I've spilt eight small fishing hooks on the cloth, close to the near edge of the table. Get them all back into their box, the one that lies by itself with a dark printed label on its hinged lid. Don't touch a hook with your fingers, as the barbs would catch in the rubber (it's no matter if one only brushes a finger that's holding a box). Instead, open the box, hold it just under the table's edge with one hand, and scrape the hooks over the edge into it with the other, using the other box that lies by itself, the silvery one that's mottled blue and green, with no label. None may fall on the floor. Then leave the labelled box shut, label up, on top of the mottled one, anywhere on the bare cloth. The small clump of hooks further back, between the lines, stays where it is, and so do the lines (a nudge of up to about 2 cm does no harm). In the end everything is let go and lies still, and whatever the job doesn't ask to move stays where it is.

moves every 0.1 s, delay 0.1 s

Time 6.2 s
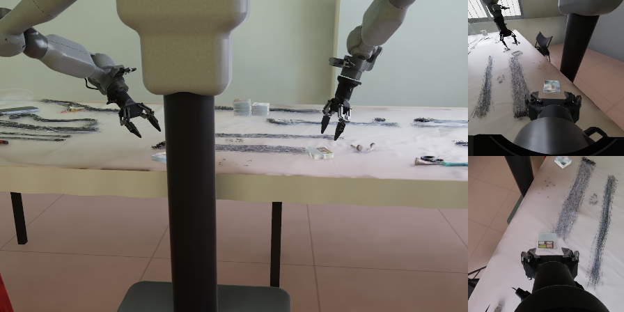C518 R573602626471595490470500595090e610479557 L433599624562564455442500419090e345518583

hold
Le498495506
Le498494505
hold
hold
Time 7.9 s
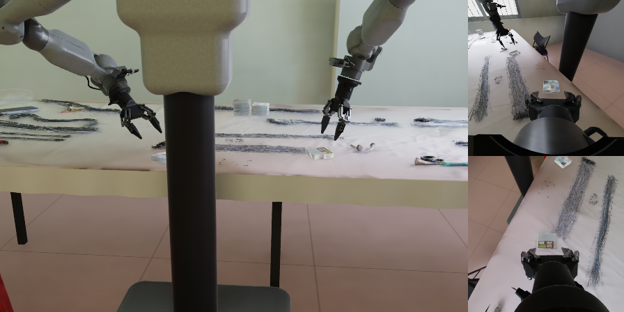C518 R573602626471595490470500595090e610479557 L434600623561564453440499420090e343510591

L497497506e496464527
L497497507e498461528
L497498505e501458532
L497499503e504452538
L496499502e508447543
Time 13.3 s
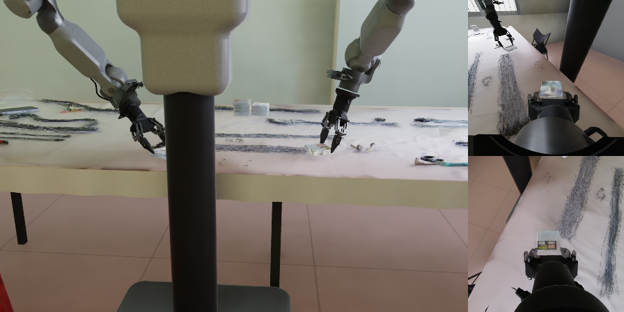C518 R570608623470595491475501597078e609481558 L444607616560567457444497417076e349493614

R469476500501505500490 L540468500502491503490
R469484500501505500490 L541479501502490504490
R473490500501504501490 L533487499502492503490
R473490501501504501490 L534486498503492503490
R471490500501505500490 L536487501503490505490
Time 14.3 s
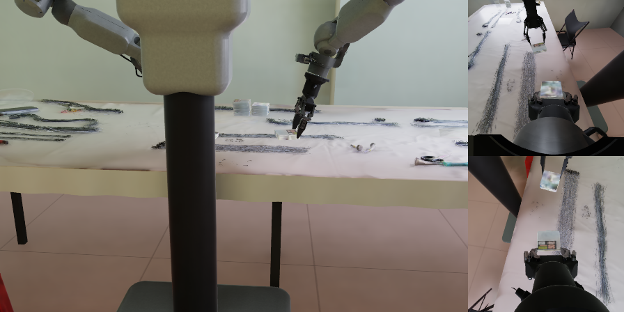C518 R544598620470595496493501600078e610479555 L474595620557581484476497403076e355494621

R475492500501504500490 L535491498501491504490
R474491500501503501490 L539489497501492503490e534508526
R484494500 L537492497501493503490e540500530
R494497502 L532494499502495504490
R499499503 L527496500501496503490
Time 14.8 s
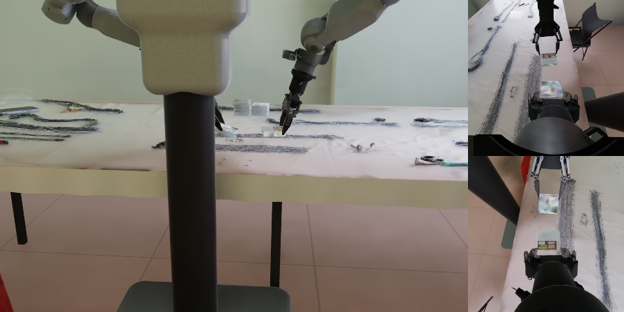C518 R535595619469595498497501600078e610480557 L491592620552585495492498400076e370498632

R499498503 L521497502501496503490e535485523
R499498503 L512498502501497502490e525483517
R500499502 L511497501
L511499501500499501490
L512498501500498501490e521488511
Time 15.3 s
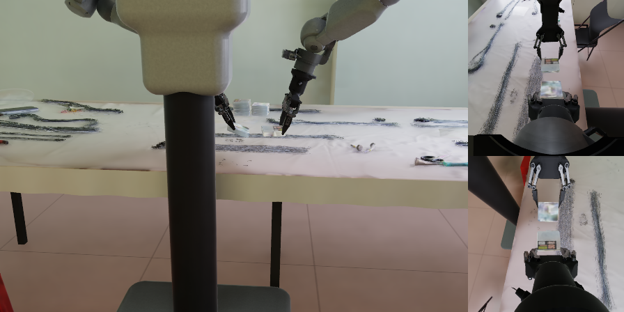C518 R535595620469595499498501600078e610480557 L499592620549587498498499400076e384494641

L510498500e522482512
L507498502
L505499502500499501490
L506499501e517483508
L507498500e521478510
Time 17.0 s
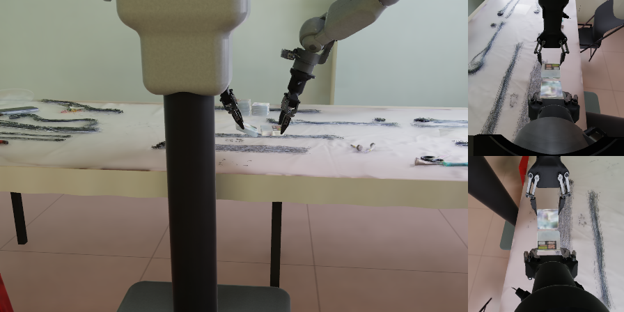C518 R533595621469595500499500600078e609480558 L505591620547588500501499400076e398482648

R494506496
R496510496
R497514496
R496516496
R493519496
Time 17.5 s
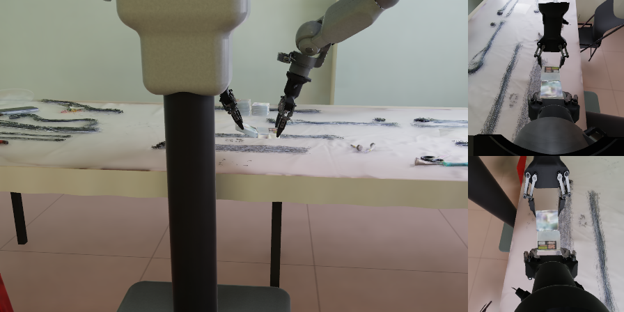C518 R531598621469595500501500600078e609482560 L505592620546589499501499400076e398482648

R490521496
R492515495
R491513495
R490513496
R489513496
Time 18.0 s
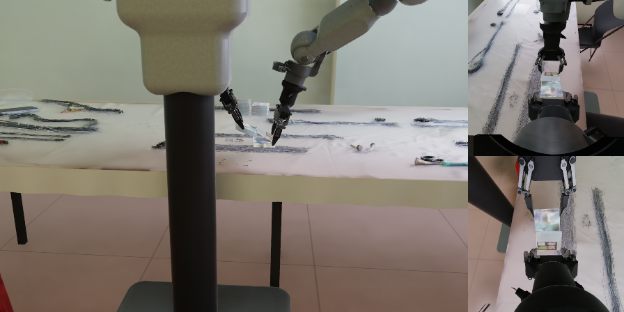C518 R527605621469595501501500600078e608485565 L505591620547588499501499400076e398482648

R492510495
R493507495
R493506495
R493506495
R493505495
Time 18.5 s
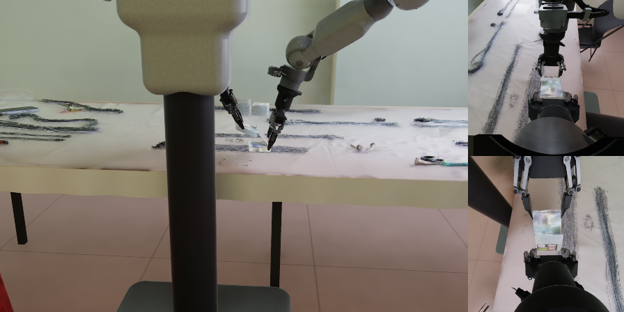C518 R524608621469595501501500600078e607488568 L505591620547588499501499400076e398482648

R493505495
R493505495
R493505495
R496504495
R497503495
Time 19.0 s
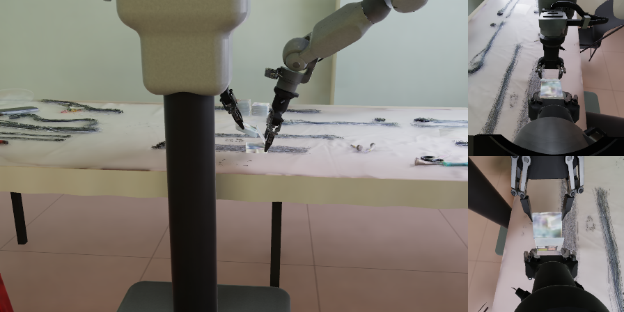C518 R522609621469595501501500600078e607490570 L505591620547588499501499400076e398482648

R498502495
R498502495
R498502495
R499502495
R499502496
R499501497
hold
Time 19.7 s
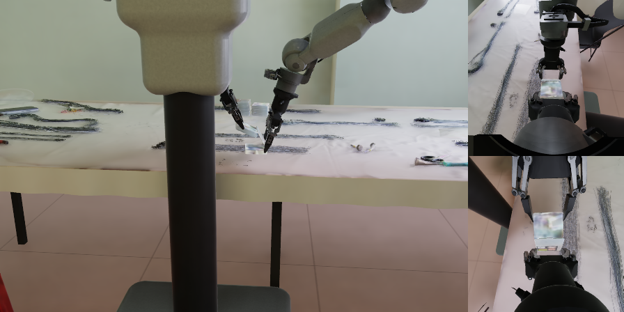C518 R521610620469595500501500600078e606490570 L505591620547588499501499400076e398482647

hold
hold
hold
R509496495500503500500 L484501500500500500504
R518491491500506500500 L469501500
R519493494501505499500 L473502499e490477499
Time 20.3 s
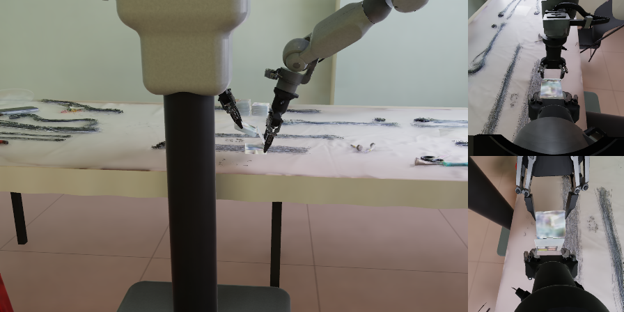C518 R522609618468595500503501600078e607489568 L502591621548588500501499400076e396481647

R512496492501508499500 L474504496500501498500e492475499
R506496488500512499500 L467506498500503497500
R506496483499513499500 L458510496498502498500
R505495482500513499500 L464511497499503494500
R505495480500514498500 L464515495499505491500
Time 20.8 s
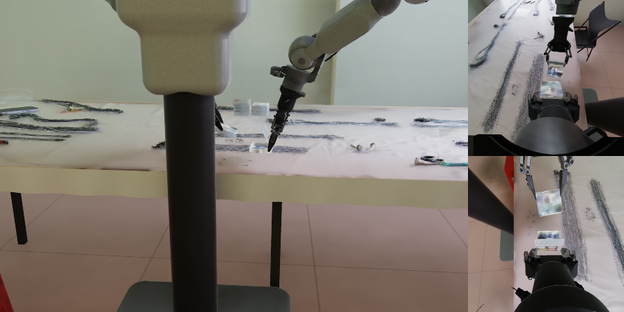C518 R526606611470595506523501597078e609483559 L487593620555583498496500400076e383473643

R505497481500512499500 L467515496498504493500
R504497480500512499500 L468518498498504492500
R506496478499515498500 L469521499498506488500
R504497481499511499500 L471521499498504492500
R504498482499511499500 L473524499499504494500
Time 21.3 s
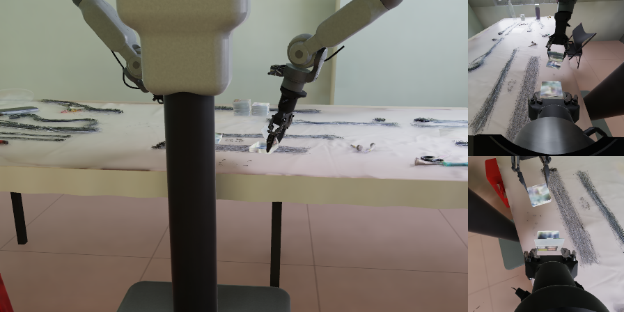C518 R526605603473595512543501590078e610479552 L474599618568572490486499401076e369475636

R504498481500515499500 L475525495499505491500
R503498481499511499500 L474527497499503494500
R502499478499512499500 L486527497
R503499478500517499500 L497527495
R500500469498518500500 L499521494
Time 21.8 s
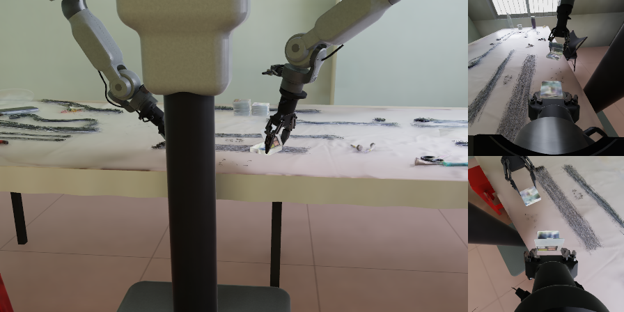C518 R527604595477596519563500578078e610476549 L467610617575564485480500402076e366483633

R500501469498518499500 L498514498
R499502470499518499500 L499507501
R496503470499518500500 L498504500
R495504469498518500500 L497503499
R494505470498517500500 L497503499
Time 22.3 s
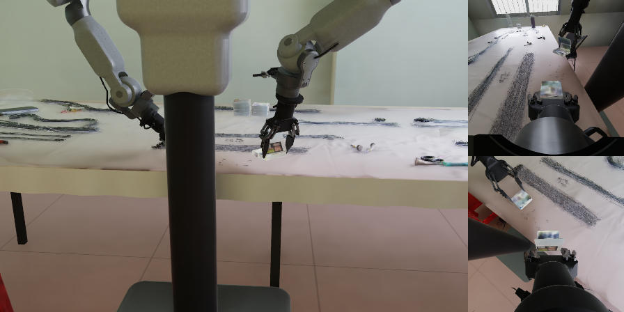C518 R527604582485596525586500552078e610478550 L467613616575564485480500402076e368487634

R492506470499517500500 L497503499
R491506470499517500500 L497503499
R490507468498517501500 L497503499
R491508470498517501500 L497503499
R491509471499517501500 L497503499
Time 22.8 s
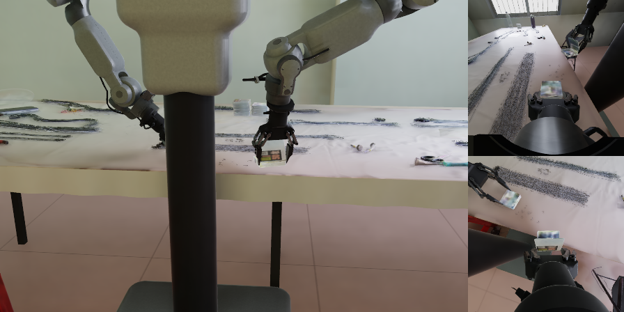C518 R524606568495596528599500517078e607494555 L467613616575564485480500402076e368487634

R490509472499517501500 L497503499
R488515479499513500500 L497503499
R488519489500508500500 L497503499
R489518498501505501500 L497503499
R494512500500503500500 L497503499
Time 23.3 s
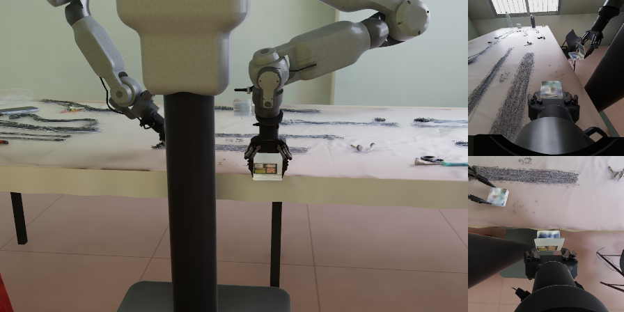C518 R520612559500596528600501496078e602509557 L467613616575564485480500402076e368487634

R497509503 L497503499
R497509506 L497503499
R498509506 L497503499
R499507507 L497503499
R499506507e499503495 L497503499
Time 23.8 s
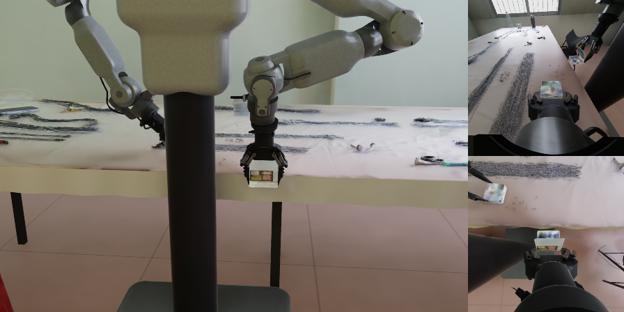C518 R518617559501596527600501494078e599514557 L467613616575564485480500402076e368487634

R499506507e499502493 L497503499
R500506504 L497503499
R500505504 L497503499
R500504504 L497503499
R500503504 L497503499
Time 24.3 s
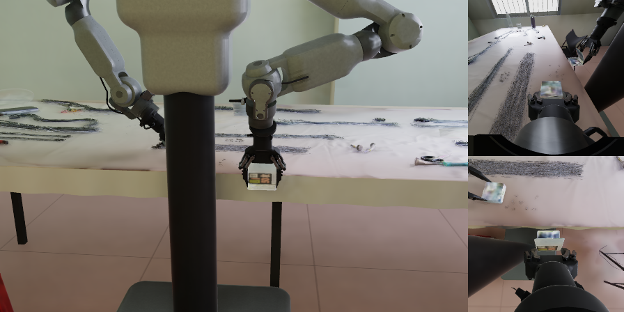C518 R517619560501596527600501494078e599516556 L467613616575564485480500402076e368487634

R501502504 L497503499
R501501504 L497503499
R502501504 L497503499
R502501503 L497503499
R501501503 L497503499
R501500502 L497503499
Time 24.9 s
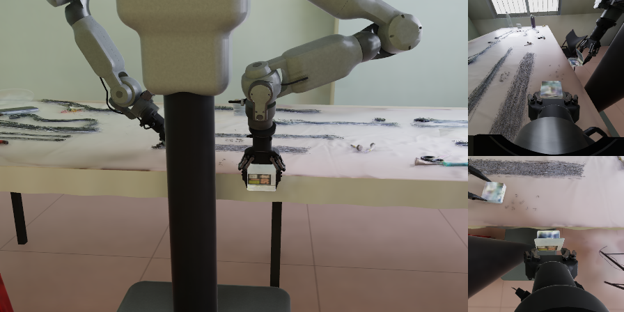C518 R517620560501596527600501494078e598516556 L468613616575564485480500402076e368487634

L497503499
L497503499
L497503499
L497503499
L497503499
L497503499
R500500503500501500500 L499501499
R500500506500503500500 L500499499
R499500507 L507499497
R498500505 L514499496
R498500503 L519499494
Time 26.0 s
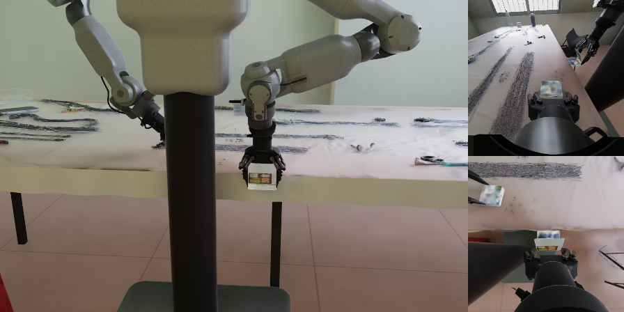C518 R517620563502596528600500492078e598516556 L469613616575565485481500402076e369487634

R499500503 L519499493
R498499502e501499493 L519499492
R498499502e501499492 L519499493
R498499502 L519499493
R498499502 L520499494
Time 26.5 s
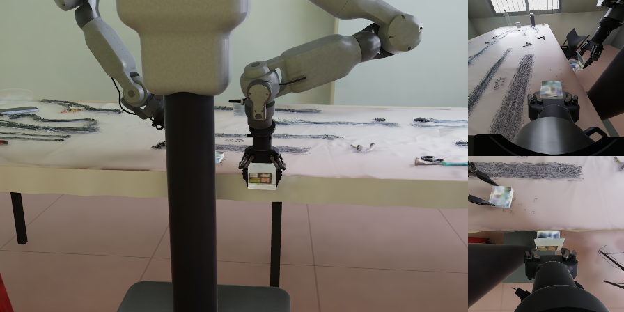C518 R517620563502596527600500492078e598516555 L478614614575565485481500402076e374490637

R498499501 L520499495
R498499502 L519499496
R499500501 L519499497
L519499498
L519499496
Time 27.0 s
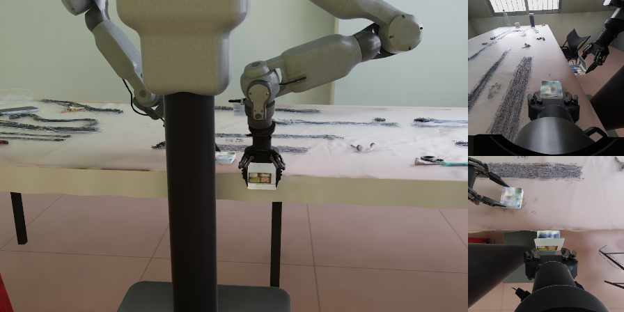C518 R517620563502596527600500492078e598516555 L487614612575565485480500402076e380493639

Re500499493 L519499495
Re501499492 L519499494
L519499495
L519499495
L519499495e508510500
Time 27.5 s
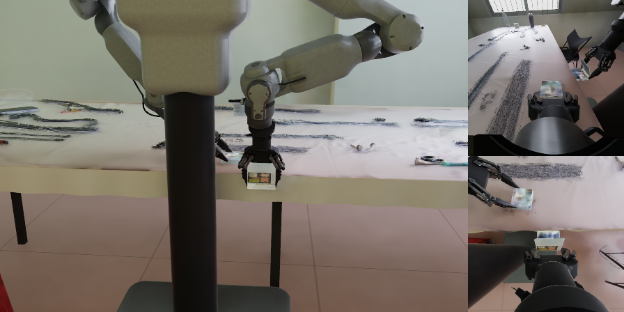C518 R517620563502596527600501492078e599516553 L496614610575565485480500402076e386497641

L517499495e507509500
L515499496
L513499497
L508499498
L506499498
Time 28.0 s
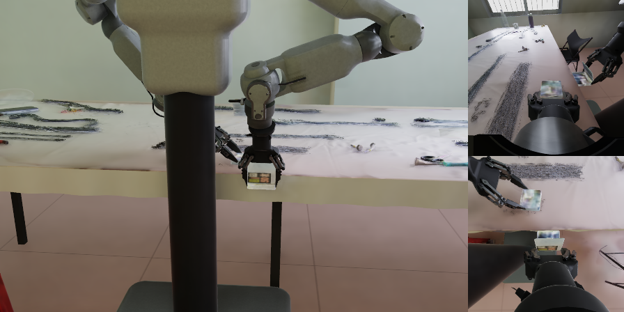C518 R517620563502596527600501492078e599516553 L503614608575565485480500402076e391500641

Re500499493 L506499499
Re500499492 L507499499
L506499499
L506499498
L506499498
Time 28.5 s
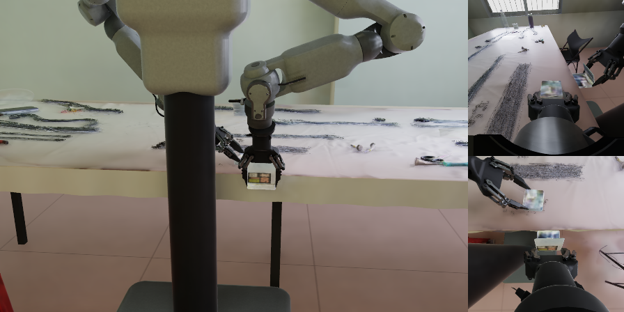C518 R517620563502596527600501492078e599516551 L505614607575565485480500402076e392501642

L506499499
L504499500
L502499500
hold
hold
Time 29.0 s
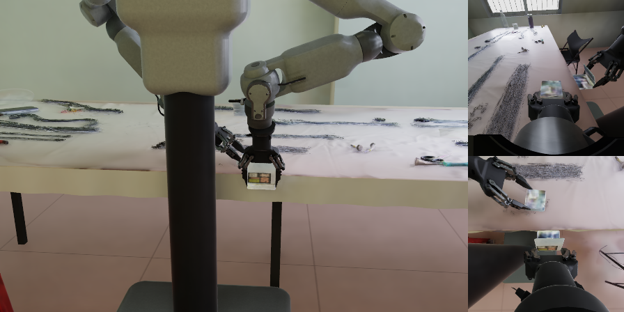C518 R517620563502596527600501492078e599516551 L507614607575565485480500402076e393501642

L500494509
L499489519499498500500
L502491534500496500500
L506496537501495499500
L505498529501496499500
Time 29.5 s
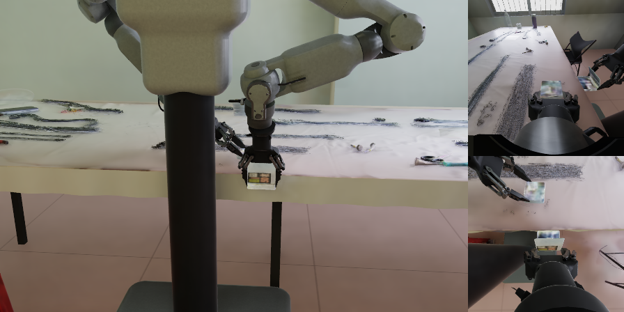C518 R517620563502596527600501492078e599516551 L507611615575565487484499401076e393499642

L513501517500497500500
L523502511500497500500
L529504503
L526506497500498500500
L514507493e506516495
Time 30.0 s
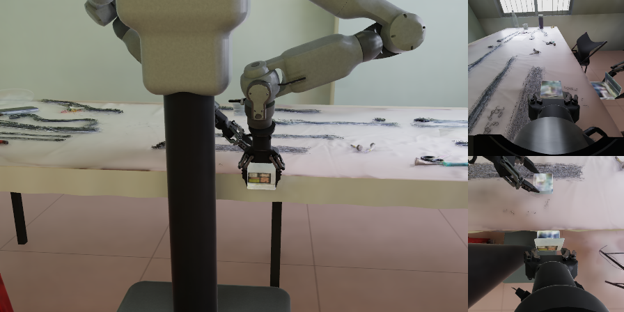C518 R517620563502596527600501492078e599516551 L517612622576564491489499401076e397501643

L504506489e497514494
L497504486
L497501482
L496501476
L496501477
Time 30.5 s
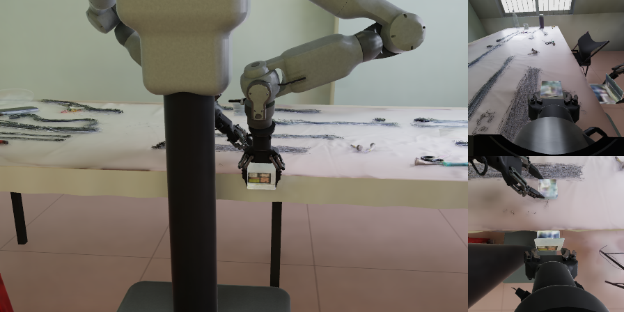C518 R517620563502596527600501492078e599516551 L519614616576564492491500400076e398506641

L496501477
L496501477e493511493
L496501476e492512492
L496501477
L496501477
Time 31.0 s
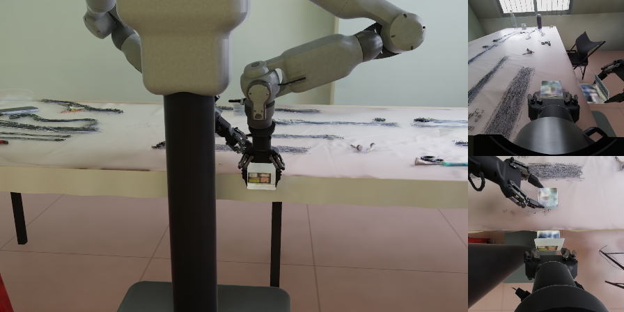C518 R517620563502596527600501492078e599516551 L518614607576564492490500400076e397510639

L496501477
L496501476
L496501476
L496501475
L496501475e496512492
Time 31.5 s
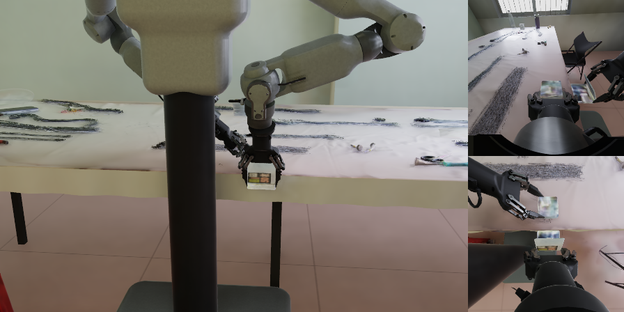C518 R517620563502596527600501492078e599516551 L517614597576564493491500400076e396514636

L496501475e495513491
L496500476
L496500477
L496500476
L496491487
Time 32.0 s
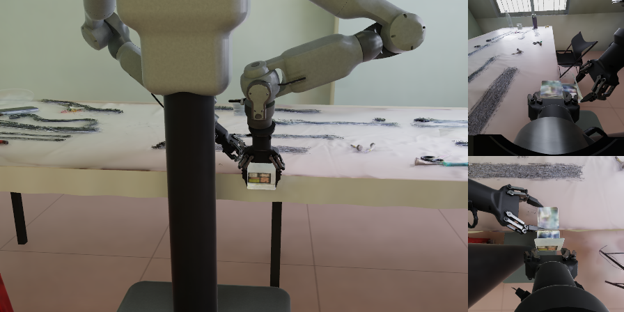C518 R517620563502596527600501492078e599516551 L516614588576564493491500400076e395518634

L494481498
L483483510
L472490513
L468496511
L469496510e469484496
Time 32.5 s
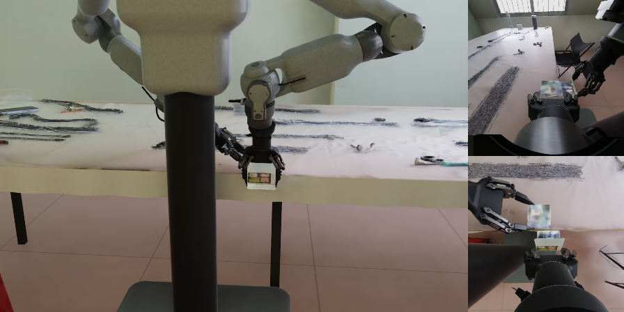C518 R517620563502596527600501492078e599516551 L507609589576564492490499400076e387513634

L468496510e468483494
L467497511
L468496511
L466496511
L467497511
